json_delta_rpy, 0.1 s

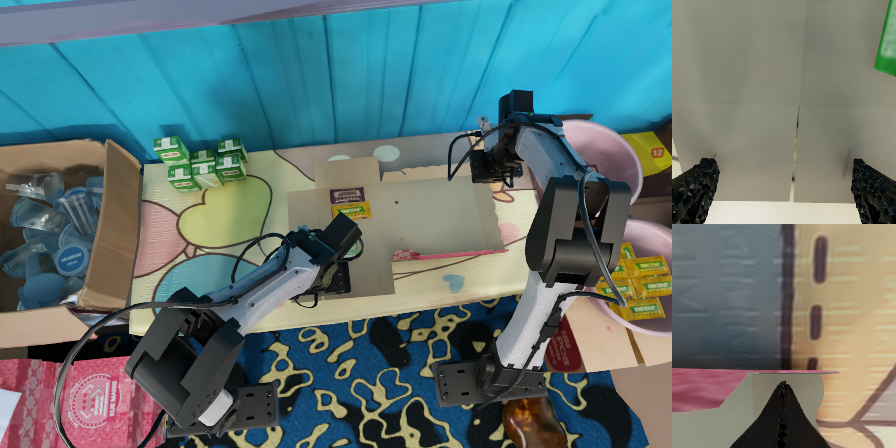R 427 -339 19, 14 0 -99, -3 -100 -1, 0. L 218 54 15, 3 0 -100, -1 -100 0, 79. Camera 33 24 872, 35 -2 -94, -10 -99 -2

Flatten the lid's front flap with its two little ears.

{"right": {"position": {"x": 4.1, "y": -0.1, "z": -1.8}, "rotation": {"roll": 0.0, "pitch": -0.1, "yaw": 0.2}}, "left": {"grip": 0.85}}
